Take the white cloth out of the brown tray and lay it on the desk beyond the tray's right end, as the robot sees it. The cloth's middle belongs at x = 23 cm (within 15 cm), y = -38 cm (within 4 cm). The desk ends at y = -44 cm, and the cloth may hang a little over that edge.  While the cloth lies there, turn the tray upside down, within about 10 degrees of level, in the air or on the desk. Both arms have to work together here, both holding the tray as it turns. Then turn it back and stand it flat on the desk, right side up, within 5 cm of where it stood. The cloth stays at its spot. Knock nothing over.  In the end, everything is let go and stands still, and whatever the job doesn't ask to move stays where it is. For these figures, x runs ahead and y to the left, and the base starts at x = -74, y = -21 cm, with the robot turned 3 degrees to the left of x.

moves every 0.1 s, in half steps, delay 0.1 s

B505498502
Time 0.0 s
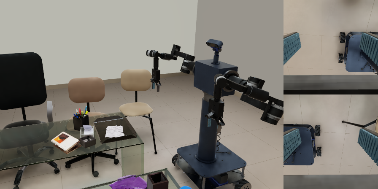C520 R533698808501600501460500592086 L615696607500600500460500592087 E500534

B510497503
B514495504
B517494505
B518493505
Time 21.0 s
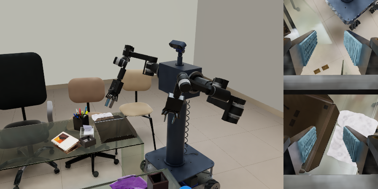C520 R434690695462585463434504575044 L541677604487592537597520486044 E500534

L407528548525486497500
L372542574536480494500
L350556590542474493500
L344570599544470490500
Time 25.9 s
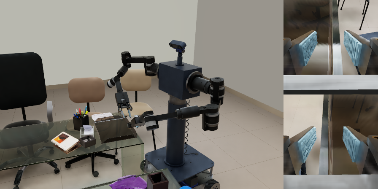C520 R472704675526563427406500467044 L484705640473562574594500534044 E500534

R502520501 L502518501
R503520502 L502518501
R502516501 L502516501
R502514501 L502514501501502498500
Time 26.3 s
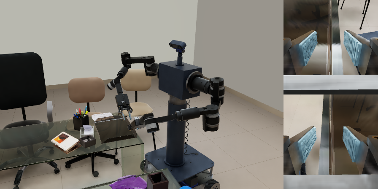C520 R472708675526563427406500467044 L485708640473562574594500534044 E500534

R502514501 L502512501
R502512501 L503512502
R500506500500500500460 L502508501500500500460
R500502500500500500460 L500502500500500500460
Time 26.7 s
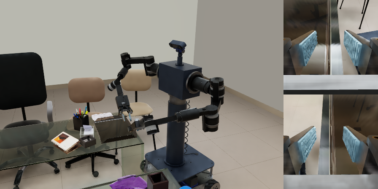C520 R473711676526563427406501467039 L485711641474562574594499534038 E500534

R500500500500500500468 L500500500500500500468
R500500500500500500488 L500500500500500500488
hold
hold
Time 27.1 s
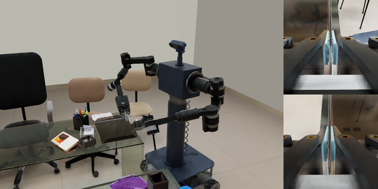C520 R472711675526563427406499466003 L485711640474561574594500534004 E500534

hold
R502494501 L502494501
R502488501 L504486500
R503476502499500502497 L504474500498500503497
R506466501497500505497 L506468501499500506497
R503478499 L503480499
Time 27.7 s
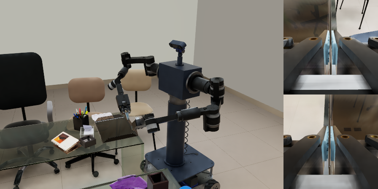C520 R474708676526563427406500467003 L486708641473562574594500534003 E500534

R498494499 L500494500
hold
hold
R500482500499498506498 L499482497496500507498
R500464500497498512498 L498464496494500513498
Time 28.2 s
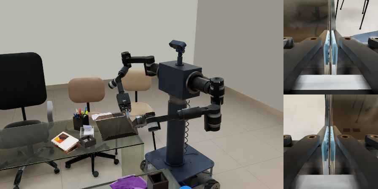C520 R474705676525563426406498466003 L487706641472562574594502534003 E500534

R493450496492500524498 L493452493491500525498
R489444491487500532498 L490444489489500533498
R485448486488500535498 L485450482488500535498
R481456481487500537498 L481456477485500535498
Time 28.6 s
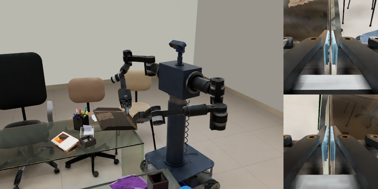C520 R472695675513561422408478467003 L485696640461560570592522533003 E500534

R478460475487500537498 L477460472485498535498
R475462473488500535498 L476462471488500535498
R471462470488498535498 L471464468488500535498
R471464468488498535498 L469464467488500535498
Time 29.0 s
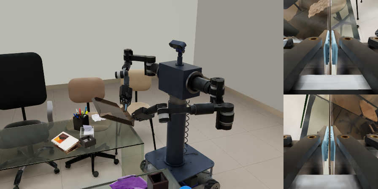C520 R467687669498555417418452470003 L480687634445554564582549529003 E500534

R470466465487500537498 L468464464488500535498
R468466464487500537498 L467466463487500537498
R468466464488498535498 L467466463488500535498
R469468462488498535498 L468468461486500534498
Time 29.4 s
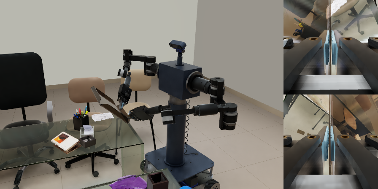C520 R460679662485544411434429476003 L473679626432543559566571523003 E500534

R470470465487500537498 L468470464486500534498
R472470466487500537498 L469470467488500535498
R473470467489498538498 L472470469488500535498
R476472471490500536498 L476472471488498535498
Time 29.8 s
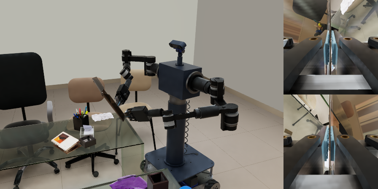C520 R453672654475529408455412484003 L466672619422530556544588515003 E500534

R480474476488500535498 L478474475488498535498
R483474478487498537498 L480474478488500535498
R487476483487500537498 L486474484488500535498
R491476488488500535498 L488474488488500535498
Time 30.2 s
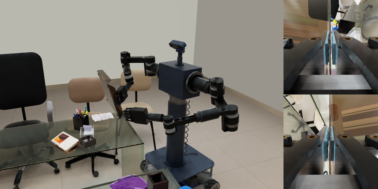C520 R449666649470512406481402493003 L461666614416513553519598506003 E500534

R497476493488500535498 L494474494489500533498
R498476499488500535498 L498476499488500535497
R504478505488500535498 L504476505488500535498
R509478508488500535498 L506476509489500533498
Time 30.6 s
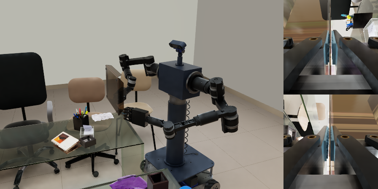C520 R448660648469495405507400503003 L460660612415495553492600497003 E500534

R515478514488500535498 L512476515489500533498
R516478519488500535498 L516476519486500534498
R520478524488500535498 L520478522486500534497
R524480526488500535498 L524478526488500535498
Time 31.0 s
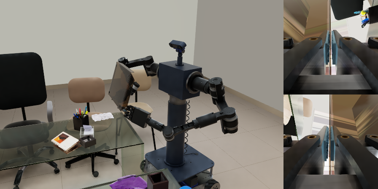C520 R451655651472478406533406512003 L463655616419479554467593487003 E500534

R523484524489500529498 L521482523492500528498
R518488520492500521498 L518486520494500522498
R516488519493500519498 L516486519493500519498
R514490516495500516498 L514490516493500515498
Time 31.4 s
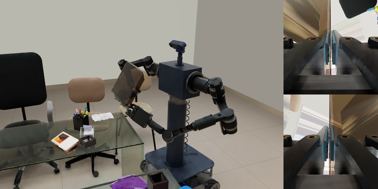C520 R455652656478466409551416519003 L468651620424466556449584481003 E500534

R514490516493500515498 L514490516493500515498
R517488518492500516498 L514488518493498519498
R519488519494500517498 L516488519493500519498
R514488518494500517498 L516488519494500517498
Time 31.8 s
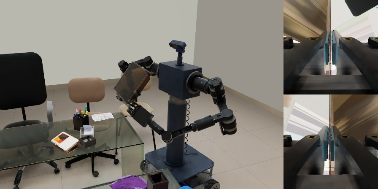C520 R459649659483459410561424523003 L471649624429460558439576477003 E500534

R514488518494500517498 L514488518494500517498
R517488518494500517498 L516488519494500517498
R519488519492500516498 L516488519494500517498
R517488518492500516498 L516488517492500516498
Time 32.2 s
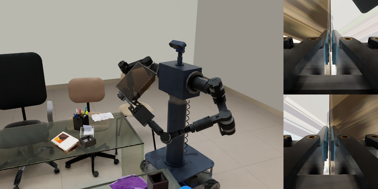C520 R462646663488453413571434526003 L475646628435454560429566474003 E500534

R516488519494500517498 L516486519493500519498
R516486519494500517498 L516486519493500519498
R516486519494500517498 L516488519493498519498
R516488517493500515498 L514488516494498517498
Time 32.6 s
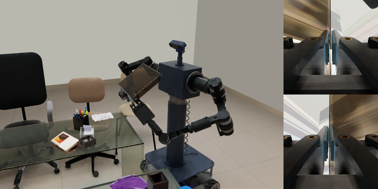C520 R466643667495448415579446529003 L479643632442448562421554471003 E500534

R518484520491500523498 L518482520491500523498
R524476526487500532498 L524476526487500532498
R525472525488500535498 L524474526488500535498
R521472523488500535498 L520474524488500535498
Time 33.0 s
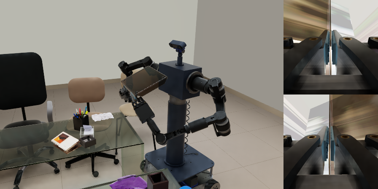C520 R470640672506442419588465532003 L483639637452442566412535468003 E500534

R516470519485500535498 L513472520487500537498
R513470513486498534498 L511472516488500535498
R509474508489500529498 L507476511489500529498
R504480505491500523498 L503480507491500523498
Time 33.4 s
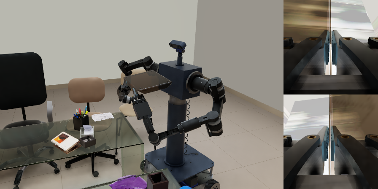C520 R473634675522438425593491534003 L486633640468438572407508465003 E500534

R502490501495500511498 L501490503495500511498
R502496501
hold
hold
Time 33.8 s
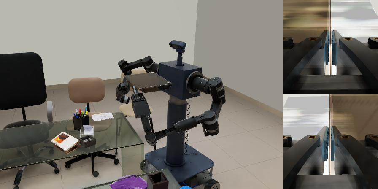C520 R474632676527437427594500534003 L487631641473438574406500465003 E500534

hold
R499506497504498490498 L499508502504500490498
R499514497507496481498 L499514502506498483498
R496520495510498473498 L496520495508498476498
R492522490511500471498 L492524490511500471498
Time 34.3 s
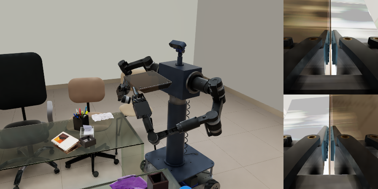C520 R473634676521438425593490535003 L486633640467439572407510465003 E500534

R488522488511500471498 L488524485510500473498
R487522487510500473498 L486522484509500475498
R488520488508498476498 L488520485508498476498
R488518485506498478498 L488516485506498478498
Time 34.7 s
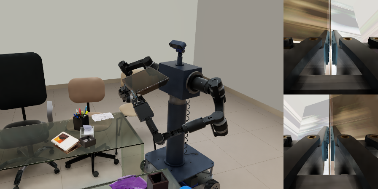C520 R470639673509440420589469533003 L483638638454442567411531467003 E500534

R487516483509500477498 L485516482508500479498
R486514484508500479498 L484516483507500481498
R483514485507500481498 L484514483506498483498
R486514482507500481498 L486514482507498481498
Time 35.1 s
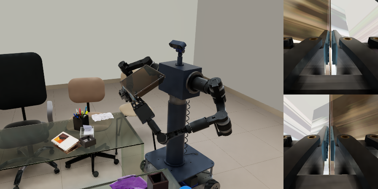C520 R467642670499445417583453531003 L480641634445446564417547469003 E500534

R486512482507500481498 L486514482506500483498
R484512483507500481498 L486514482505500484498
R484512483506500483498 L483512482506500483498
R484512481506500483498 L483512482506500483498
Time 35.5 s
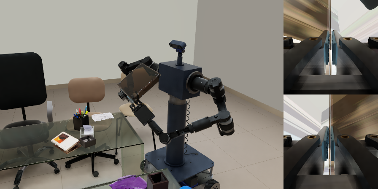C520 R464645666492450414575440528003 L477645630438451561425560472003 E500534

R486510482504498482498 L484512483505500484498
R484510483504498482498 L484512483505498484498
R483512482506500483498 L486512482506498483498
R486510482506500483498 L484512481506500483498
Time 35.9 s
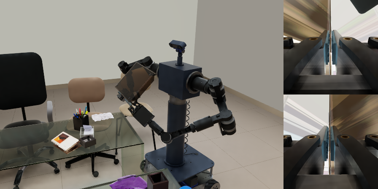C520 R460648662486456412566429525003 L473648626431457558434571475003 E500534

R487508483506500483498 L484510483505500484498
R484510483506500483498 L484510483505500484498
R483510482506500483498 L484512481506500483498
R484510481506500483498 L484512481506500483498
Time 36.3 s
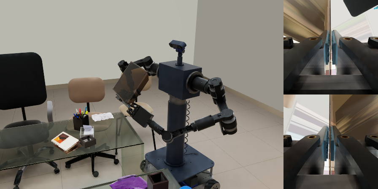C520 R457651658480462410556420521003 L470650622426463557444580479003 E500534

R486510482506500483498 L484510483505500484498
R486510484507500481498 L484512483504500482498
R484510483506500478498 L484514483505500480498
R486510482505500480498 L487512483506500483498
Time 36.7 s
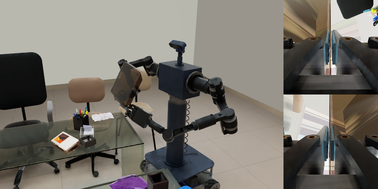C520 R453654654475471408544411516003 L466653619422471555456588484003 E500534

R487512483506498478498 L487514483507500481498
R486514484508498476498 L484516483508498476498
R484514483508500476498 L483514485506500478498
R486516484510500473498 L486516484509500475498
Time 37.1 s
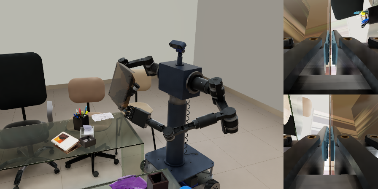C520 R450657650471480406529405511003 L463657615418481553471595489003 E500534

R490518486510500469498 L490520486509500470498
R492518490511500467498 L493522489510500469498
R494520491512500465498 L494522494511500467498
R498522499512500465498 L498524499511500467498
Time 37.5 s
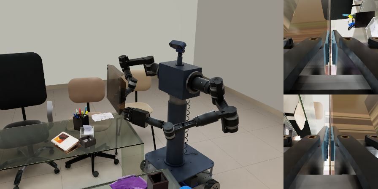C520 R448662648468496405505400503003 L461661612415497553495600498003 E500534

R502522504512500465498 L503524502511500467498
R507520507511500467498 L507522507510500469498
R510520511510500469498 L510520511509500470498
R512518515509500470498 L512520515507500474498
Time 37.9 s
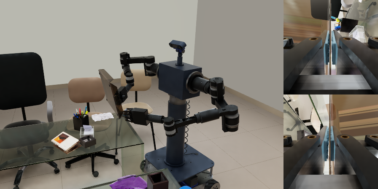C520 R449667649469513406480402493003 L462667613416513553520598507003 E500534

R514516516508500472498 L514520516508500476498
R512516515508500476498 L515516514506500478498
R514516516506500478498 L514516516505500480498
R516514517506500478498 L514516518507502481498
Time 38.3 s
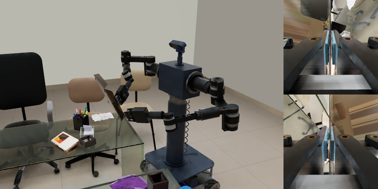C520 R452671652473525407462408487003 L465671616420525554538592513003 E500534

R514514516507502481498 L516514517506502483498
R514514516507500481498 L516514517505500484498
R516514517507500481498 L516516517506500483498
R516514517505502480498 L516516517506500483498
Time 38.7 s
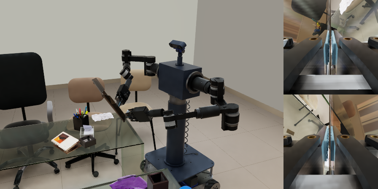C520 R456674656477534409449416482003 L468674620424533556551584518003 E500534

R514512516503500483498 L514514516505500484498
R513512517505500484498 L516512517505500484498
R516514517506500483498 L516514519505500484498
R516514517506500483498 L514514518505500484498
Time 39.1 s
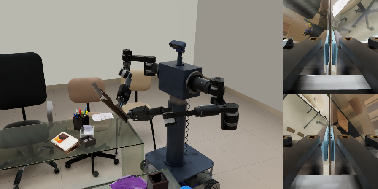C520 R459677659482540410439423478003 L471677624429540557561576522003 E500534

R513514517506502483498 L514514516505502484498
R514514516505502484498 L516514517505502484498
R516514517505500484498 L514514518505500484498
R514514518506500483498 L514516518505500484498
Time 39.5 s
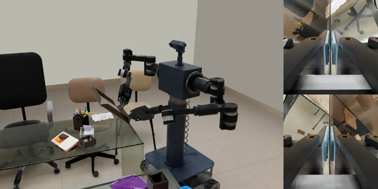C520 R462680663486546412430433475003 L475681627434546559570567525003 E500534

R514514516505500484498 L516514517506500487498
R514514516505500484498 L516514517506500487498
R516516517506500483498 L516516517505502484498
R514518516506502483498 L516518517506502483498
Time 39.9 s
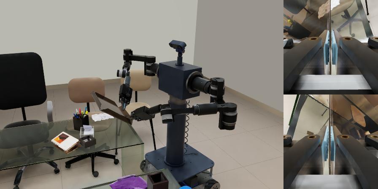C520 R466684667493552415423443472003 L478684631440551562577557528003 E500534

R512516515505502484498 L514516516505500484498
R514516516506500483498 L514516516505500484498
R514518516505500480498 L514518516506500483498
R512518515504500482498 L513518517506502483498
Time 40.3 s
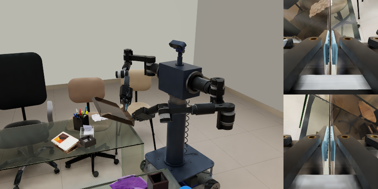C520 R469688670500556417416455470003 L482688634447555564584545530003 E500534

R511518512506500483498 L512516515505502484498
R511518512507500481498 L512518515506500483498
R511520512507502481498 L512522515507500481498
R511522512507502481498 L510522514506502483498
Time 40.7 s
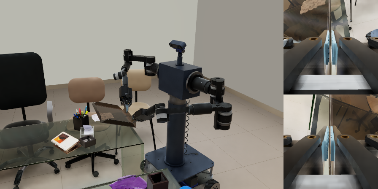C520 R471691673507559420411468468003 L484692637455559567589532532003 E500534

R510524511507500481498 L510522511506500483498
R506526509507500481498 L508524510506500483498
R507526507506500483498 L506526509506502483498
R506524506506500483498 L506524509508500484498
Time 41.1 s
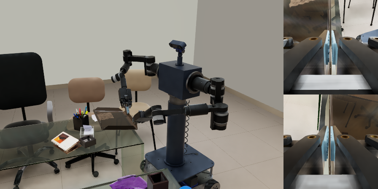C520 R473696675516562423407482467003 L486697639463561570593518533003 E500534

R504526505505500484498 L505524508506500487498
R503528502505500489498 L502526504505502489498
R502528501505502489498 L501526503505500489498
R502526501504502490498 L502524504504500490498
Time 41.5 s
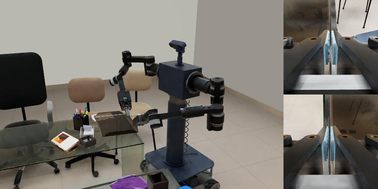C520 R474702676522563425406493466003 L487703640469562572594507534003 E500534

R502526501503500492498 L501526503503500492498
R502528501501500494498 L501528503501500494498
R500526500503500495498 L502524501
R500520500 L500518500501500498498
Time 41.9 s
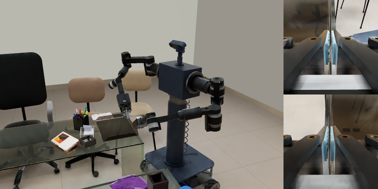C520 R475708676525563427406499466003 L487708641473562573594501534003 E500534

R500514500 L499514502
R500510500 L501510503
R500508500 L500508500
R500506500499502497540 L500504500501500498540
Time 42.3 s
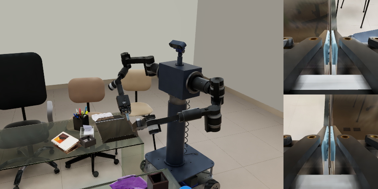C520 R474710676526563427406499466003 L487711640472562573594502534003 E500534

R502502501499502497540 L502500501501500498540
R502500501500500500536 L500500500500500500536
R500500500500500500516 L500500500500500500516
hold
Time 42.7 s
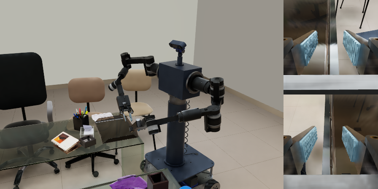C520 R474711676526563427406500467043 L487711641473562574594501534043 E500534

hold
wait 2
R500482500 L500482500
R498464499 L500464500
R498440499 L500440500
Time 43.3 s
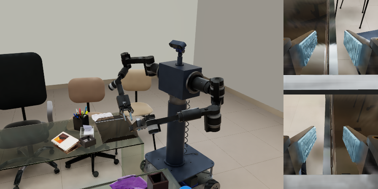C520 R474709676526563427406500467044 L487709641473562574594500534044 E500534

R500420500 L500420500
R498426499 L498426499
R497438501 L498438499
R500466500 L500466500
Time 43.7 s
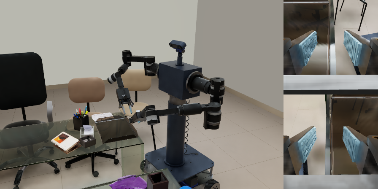C520 R474694676526563426406500467044 L487694641473562574594500534044 E500534

R500490500 L500492500
hold
hold
hold
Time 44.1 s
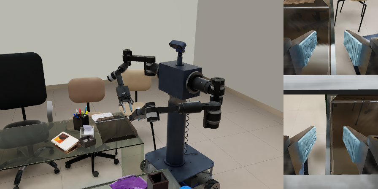C520 R474691676526562426406500467044 L487691641473562574594501534044 E500534

hold
hold
hold
hold
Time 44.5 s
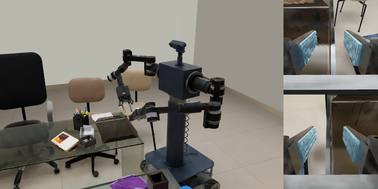C520 R474691676526562426406500467044 L487691641473562574594501534044 E500534

hold
hold
hold
hold
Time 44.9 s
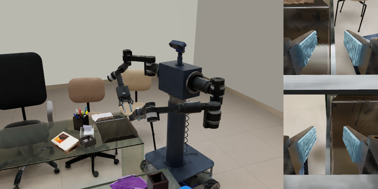C520 R474691676526562426406500467044 L487691641473562574594501534044 E500534

hold
hold
hold
hold
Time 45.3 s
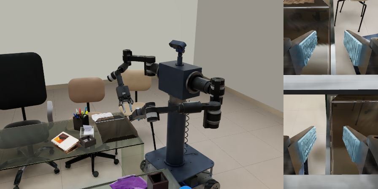C520 R474691676526562426406500467044 L487691641473562574594501534044 E500534

done
